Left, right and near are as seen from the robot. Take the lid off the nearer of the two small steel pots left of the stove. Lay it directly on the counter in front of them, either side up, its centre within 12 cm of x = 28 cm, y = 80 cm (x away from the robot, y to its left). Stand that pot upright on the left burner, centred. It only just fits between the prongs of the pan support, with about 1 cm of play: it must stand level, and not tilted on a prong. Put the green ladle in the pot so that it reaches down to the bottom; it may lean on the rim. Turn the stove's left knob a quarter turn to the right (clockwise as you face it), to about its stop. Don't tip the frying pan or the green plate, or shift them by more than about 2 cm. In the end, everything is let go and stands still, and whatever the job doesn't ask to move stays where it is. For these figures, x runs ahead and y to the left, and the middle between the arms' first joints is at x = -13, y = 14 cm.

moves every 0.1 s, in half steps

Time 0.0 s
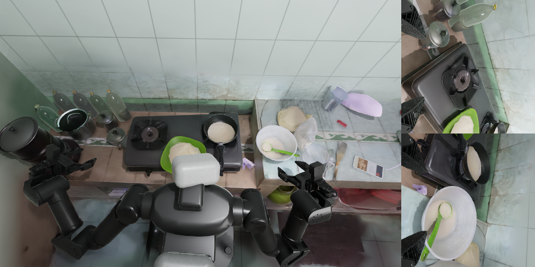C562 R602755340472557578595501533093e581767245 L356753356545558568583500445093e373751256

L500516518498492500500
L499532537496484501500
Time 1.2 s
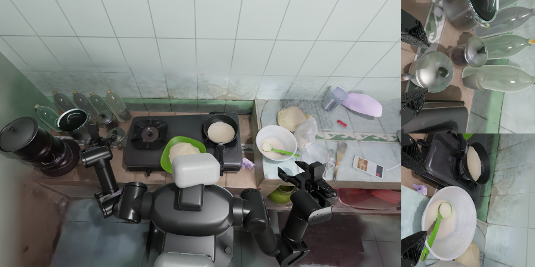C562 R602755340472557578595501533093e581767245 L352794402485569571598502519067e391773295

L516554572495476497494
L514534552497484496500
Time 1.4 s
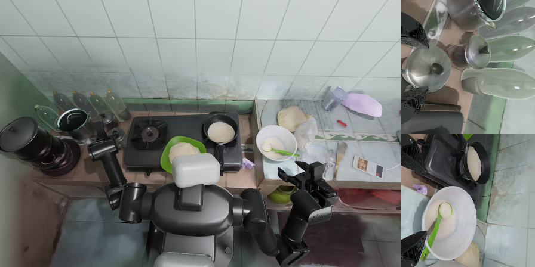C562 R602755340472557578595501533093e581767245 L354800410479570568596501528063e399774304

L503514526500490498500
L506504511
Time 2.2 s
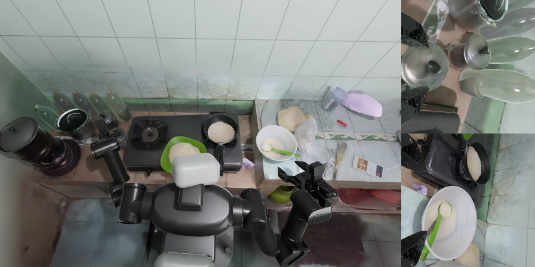C562 R602755340472557578595501533093e581767245 L354802413477571567595501532061e402774308

L489532518
L490548522
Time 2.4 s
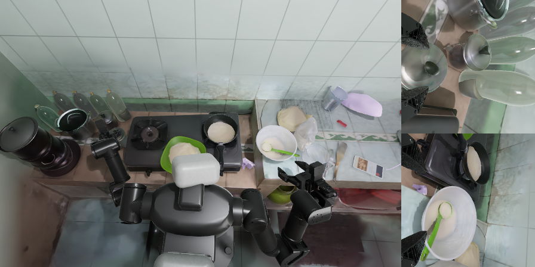C562 R602755340472557578595501533093e581767245 L352806416477570567595501532061e402774309

L489552527
L492548524
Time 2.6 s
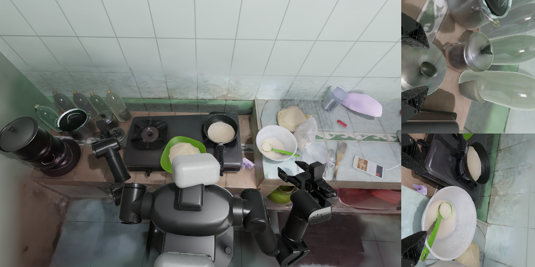C562 R602755340472557578595501533093e581767245 L351811419477570567595501532061e403774310

L494540520
L496522511498500500460
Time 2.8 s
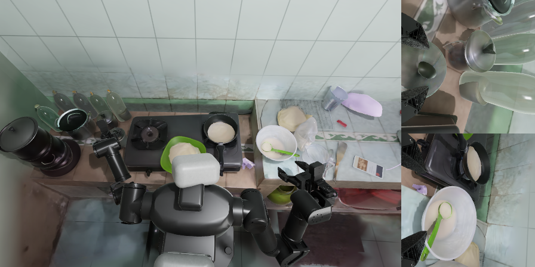C562 R602755340472557578595501533093e581767245 L350814420477571567595501532058e403774310

L501508504498500500460
L500498502500502500460
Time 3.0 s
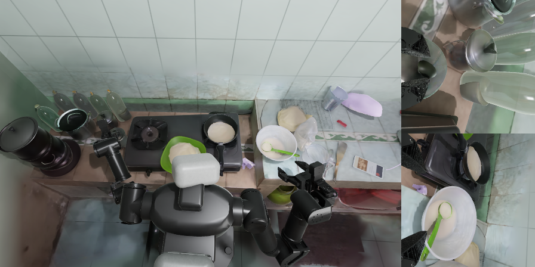C562 R602755340472557578595501533093e581767245 L350815421477571567595501532031e403773311

L500500500500502500466
L500500500500500500473
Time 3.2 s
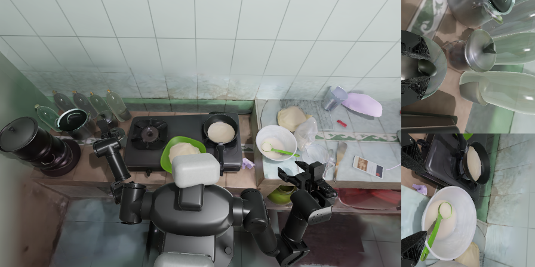C562 R602755340472557578595501533093e581767245 L350814421477571567595501532028e403773311

L502502500500500500473
L502502500500500500473
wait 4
L500478500
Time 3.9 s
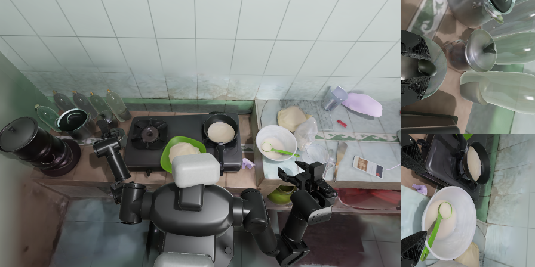C562 R602755340472557578595501533093e581767245 L350815421477571567595501532028e403773311

L500458500
L481446475
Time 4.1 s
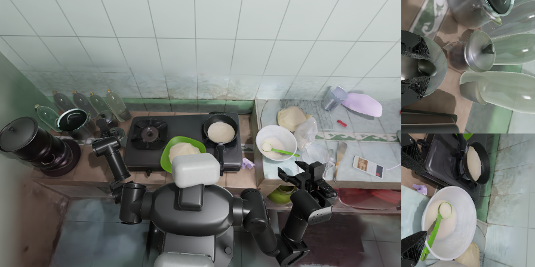C562 R602755340472557578595501533093e581767245 L351810419477571566595501532028e401773311

L463450448
L439476416
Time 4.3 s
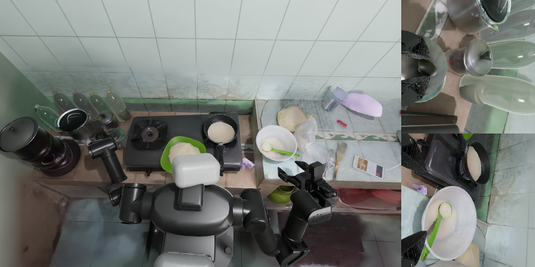C562 R602755340472557578595501533093e581767245 L348807415478571567595500532028e399773308

L432494403
L433528399
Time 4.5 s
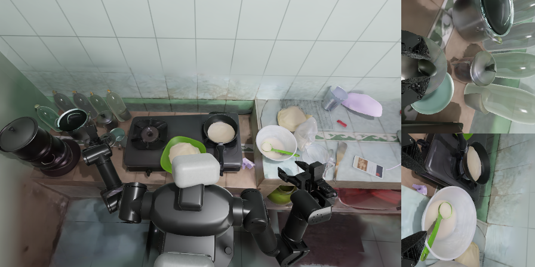C562 R602755340472557578595501533093e581767245 L342806406478571567595500531028e396774301

L437546406
L461584434
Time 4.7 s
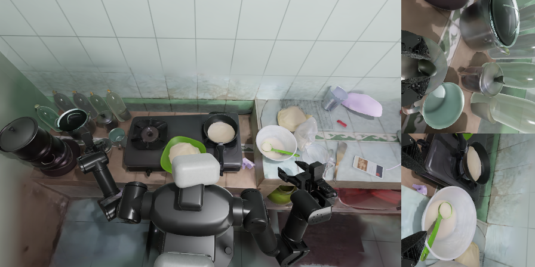C562 R602755340472557578595501533093e581767245 L336810397477570567595501531028e394775292

L479610463
L499612482
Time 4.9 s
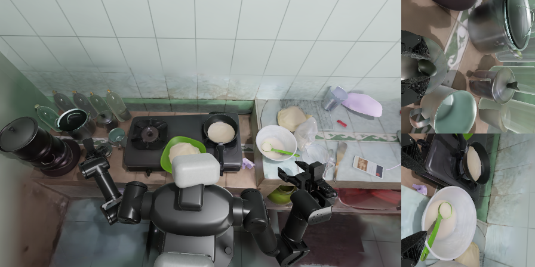C562 R602755340472557578595501533093e581767245 L333823393477570567595501532028e397777288

L500594490
L501570496
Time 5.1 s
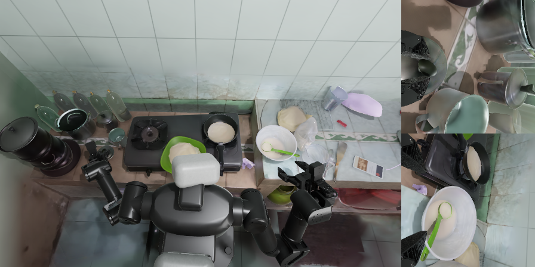C562 R602755340472557578595501533093e581767245 L333830393477570567595501532028e398777288

L501560496
L500546498
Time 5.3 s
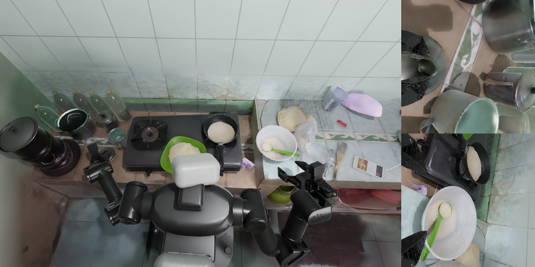C562 R602755340472557578595501533093e581767245 L333836392477570567595501532028e399778288

L500540500
L500520502
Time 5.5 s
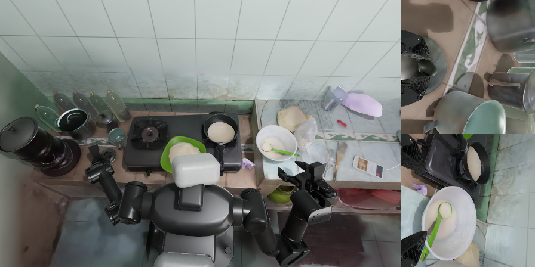C562 R602755340472557578595501533093e581767245 L333840392477571567595501532028e400778288

L500506502
hold
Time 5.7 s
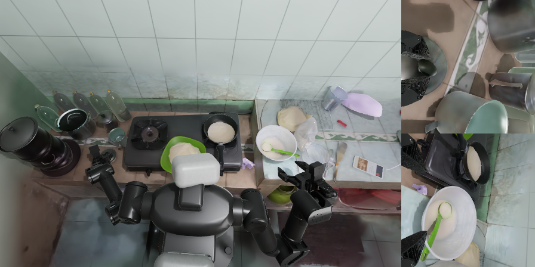C562 R602755340472557578595501533093e581767245 L333841392477571567595501532028e400778288

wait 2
L498500502500500500520
L498500502500500500520
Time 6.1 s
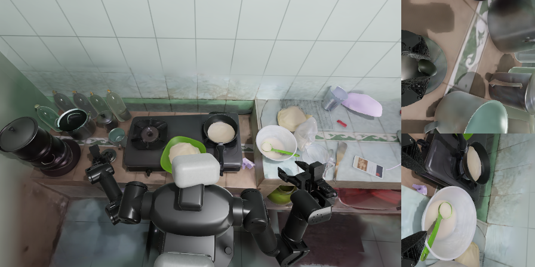C562 R602755340472557578595501533093e581767245 L333841392477571567595501532028e400778288

L498498500500500500518
L498498500500500500508
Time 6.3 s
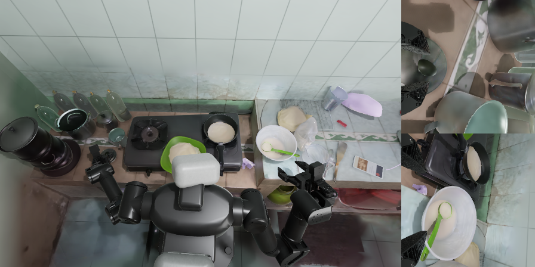C562 R602755340472557578595501533093e581767245 L333841392477571567595501532046e400778288

hold
hold
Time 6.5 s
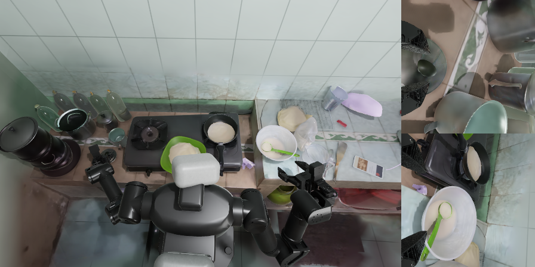C562 R602755340472557578595501533093e581767245 L333841392477571567595501532047e400778288

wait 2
L503474504
L503448507
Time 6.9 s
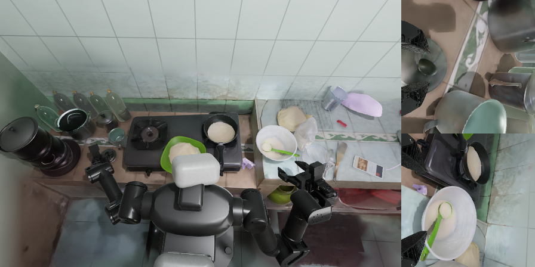C562 R602755340472557578595501533093e581767245 L334838392477572566595500532047e399778289

L504404520
L507378527
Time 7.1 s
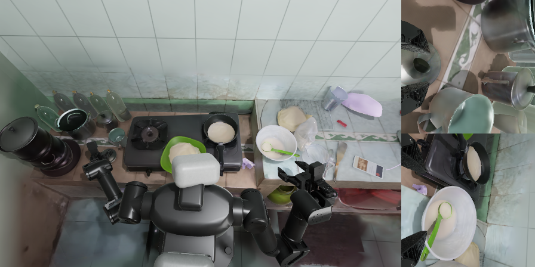C562 R602755340472557578595501533093e581767245 L334832393477572565595500533047e399777289

L520384559495506493491
L535410583482510483491
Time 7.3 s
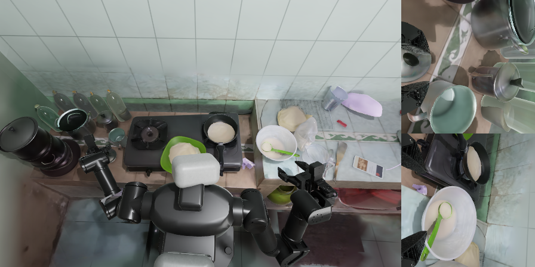C562 R602755340472557578595501533093e581767245 L337819399482576562595497531043e393773297

L530444580482510483488
L520470563488508488492
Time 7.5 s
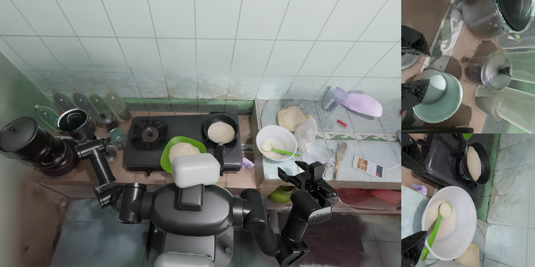C562 R602755340472557578595501533093e581767245 L339814407488580559596494528036e387766307

L514496530493504493495
L507498513
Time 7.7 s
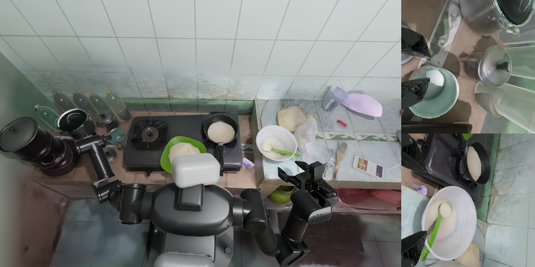C562 R602755340472557578595501533093e581767245 L340813409490581557596493527033e386764310

L504504499
hold
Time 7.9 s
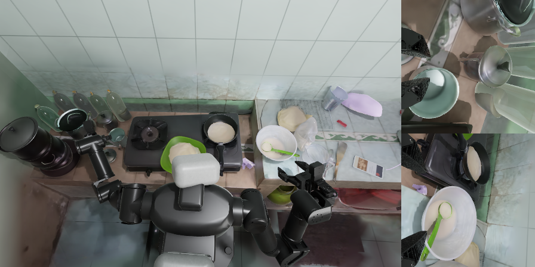C562 R602755340472557578595501533093e581767245 L340813409490581557596493527033e386764310

hold
hold
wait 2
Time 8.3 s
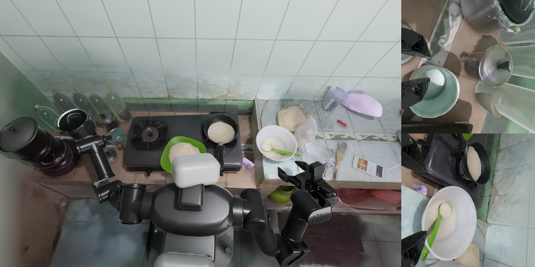C562 R602755340472557578595501533093e581767245 L341813409490581557596493527033e386764310

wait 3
L498516511
L496532521
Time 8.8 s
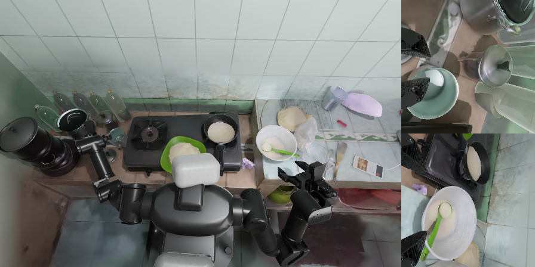C562 R602755340472557578595501533093e581767245 L340815411490581558596493527033e387764311

L498546529
L494550534
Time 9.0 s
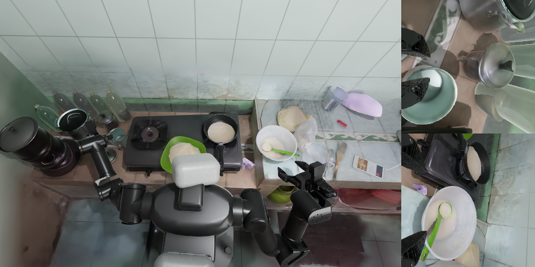C562 R602755340472557578595501533093e581767245 L340820414490581558596493527033e388763313

L498546529
L498538523
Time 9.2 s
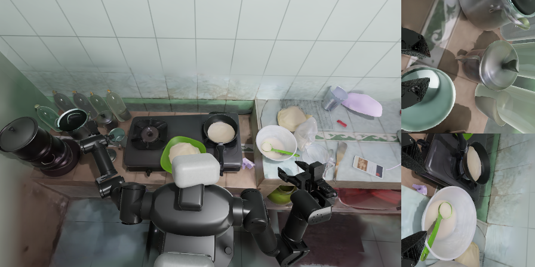C562 R602755340472557578595501533093e581767245 L339824416490581557596493527033e388762315

L498520513498500498468
L499506504498500498468
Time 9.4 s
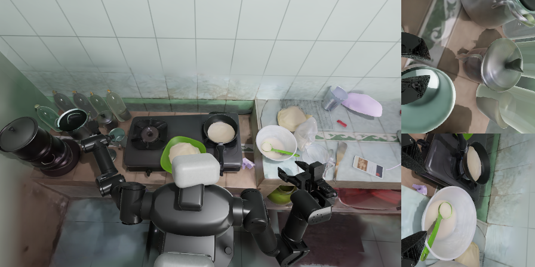C562 R602755340472557578595501533093e581767245 L340827418491582557596492527015e388761317

L496496503500500500477
L498496500500500500495
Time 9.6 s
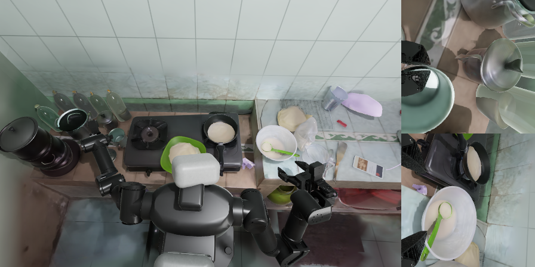C562 R602755340472557578595501533093e581767245 L339827418491582557596492527006e388761318

L498498500500500500495
L498496500500500502495
L498496502
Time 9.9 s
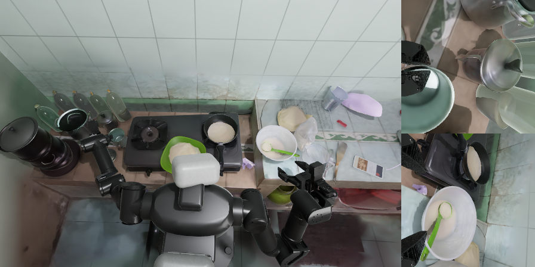C562 R602755340472557578595501533093e581767245 L339826418491582557596492527006e388761318

hold
hold
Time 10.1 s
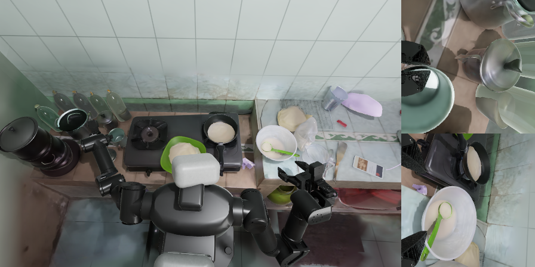C562 R602755340472557578595501533093e581767245 L339826418491582557596493527006e388761318

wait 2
L500474500
L498450498
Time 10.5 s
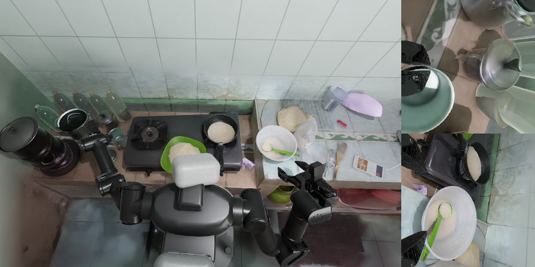C562 R602755340472557578595501533093e581767245 L340824417490582556596493527006e388761318

L494408501
L496380501
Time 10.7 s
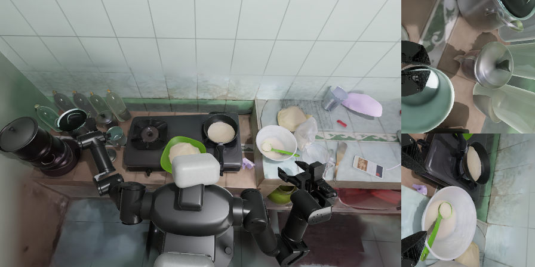C562 R602755340472557578595501533093e581767245 L339818416491583555596492528006e387760318

L495358505
L496356503
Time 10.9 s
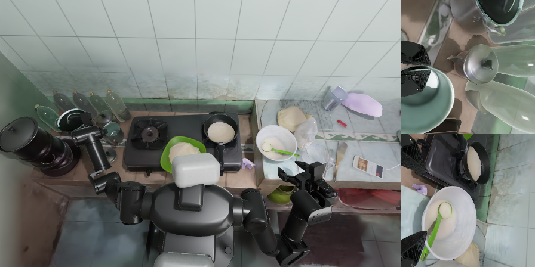C562 R602755340472557578595501533093e581767245 L339804416491583556596492527006e384756319

L498356502
L493356497
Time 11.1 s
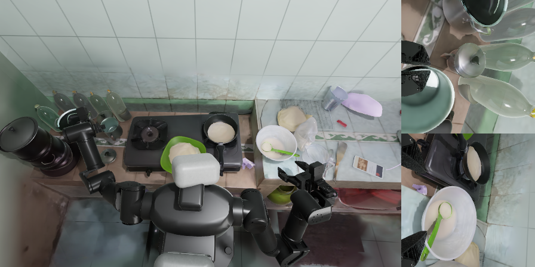C562 R602755340472557578595501533093e581767245 L340791418492581558596492526006e377749318

L530358486498510500495e400366458
L562340486498520500495e413362462
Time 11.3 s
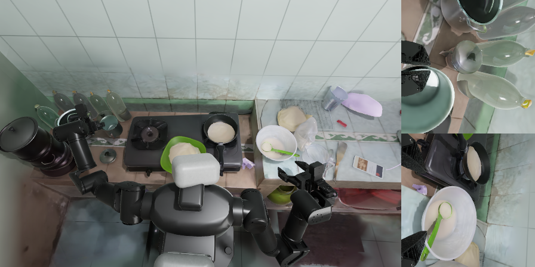C562 R602755340472557578595501533093e581767245 L342786418493582557597491524006e372744316

L608368487498536502495e434388466
L642408489498548502495e454418472
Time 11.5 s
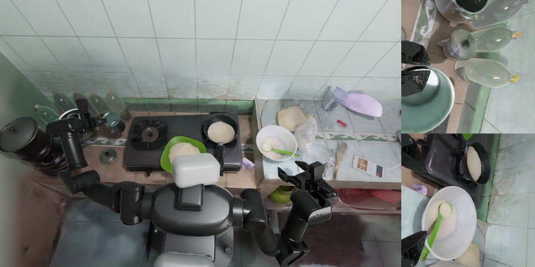C562 R602755340472557578595501533093e581767245 L354772418502581559599490510006e366733314

L657456490499552504495e475450485
L638496498497546505495
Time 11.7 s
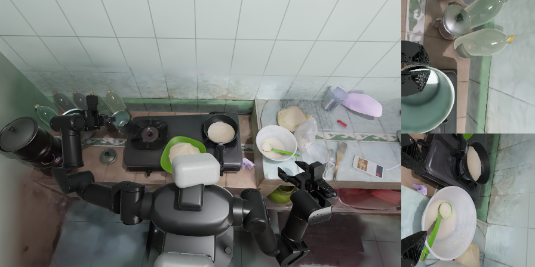C562 R602755340472557578595501533093e581767245 L370769418511581557599492493006e364729312

L635508502496544503495
L638500506500544502495
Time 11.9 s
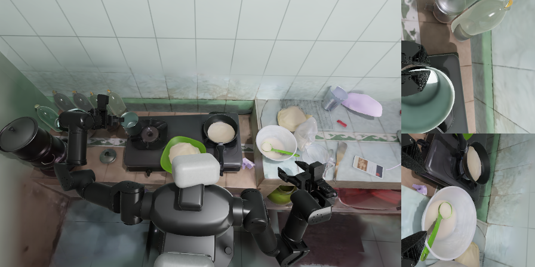C562 R602755340472557578595501533093e581767245 L380769418517582555598492481007e364728314

L631504505500544500495e506486521
L619508505500540500495e507482523
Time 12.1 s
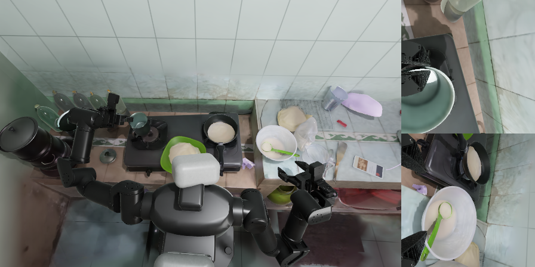C562 R602755340472557578595501533093e581767245 L394770418526581552594491466007e365727316

L567526501498522502495
L528542499498508502495
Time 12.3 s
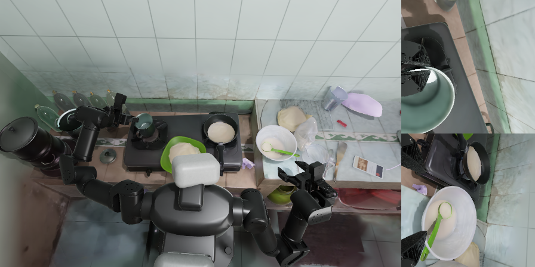C562 R602755340472557578595501533093e581767245 L402772419530581549590492457007e366727318

L506530497
L501514496
